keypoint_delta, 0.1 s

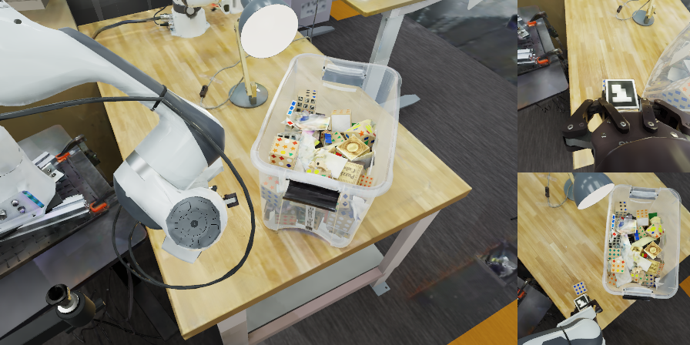R -122 657 437, -11 79 60, 96 -7 27, 56. Camera 831, 0 78 63, 100 0 0

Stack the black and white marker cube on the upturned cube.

R490526497541485527468496496
